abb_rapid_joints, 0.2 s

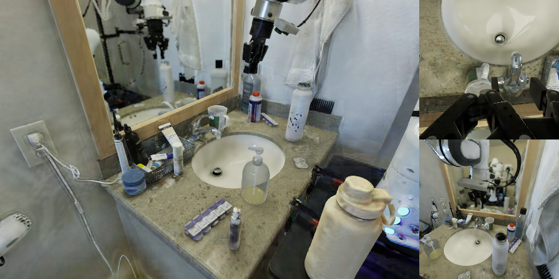R joints 0 -4 -20 -126 11 129 -27, 524 -159 313, 15 12 -98, 2 99 13, 41. Camera 127 584 497, 54 -68 -50, -79 -62 -1
MoveAbsJ [-0.2,-4.1,-20.1,-126.3,11.2,129.3,-26.8], vmax, fine, tool0;
g_MoveTo 41.4;

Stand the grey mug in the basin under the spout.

MoveAbsJ [-0.3,5.1,-20.4,-120.5,14.5,133.0,-25.7], vmax, fine, tool0;
g_MoveTo 42.2;
